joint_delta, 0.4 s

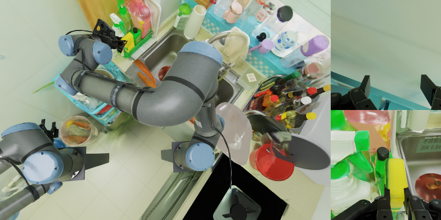R joints -32 -120 -88 -83 38 115, 602 24 1006, 56 -60 -58, -73 -68 0, 19. L joints 39 -179 -137 -34 36 60, 264 531 624, 99 6 -11, 8 35 93, 71. Camera 34 -57 1748, 25 -15 -96, -6 -99 14

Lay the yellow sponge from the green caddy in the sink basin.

R505520507468503508481 L500500500500500500499
